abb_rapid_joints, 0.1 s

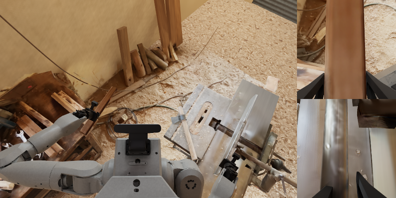R joints 49 -3 -51 124 -35 -50 3, 138 -624 103, 50 -39 -77, -61 -80 1, 25. L joints 37 82 -66 -115 78 35 -10, 503 341 148, 48 -23 -85, -47 -88 -2, 53. Camera -95 -22 1397, 50 -3 -86, -2 -100 3
T_ROB_R: MoveAbsJ [48.8,-3.2,-51.1,123.6,-34.9,-50.4,2.7], vmax, fine, tool0;
T_ROB_R: g_MoveTo 24.9;
T_ROB_L: MoveAbsJ [37.0,81.6,-65.9,-115.3,78.5,35.2,-10.4], vmax, fine, tool0;
T_ROB_L: g_MoveTo 53.1;

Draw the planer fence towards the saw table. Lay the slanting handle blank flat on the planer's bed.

T_ROB_R: MoveAbsJ [49.1,-3.5,-51.3,123.2,-35.1,-49.6,3.1], vmax, fine, tool0;
T_ROB_R: g_MoveTo 56.0;
T_ROB_L: MoveAbsJ [37.6,78.2,-65.3,-116.5,72.8,37.8,-5.6], vmax, fine, tool0;
T_ROB_L: g_MoveTo 11.6;
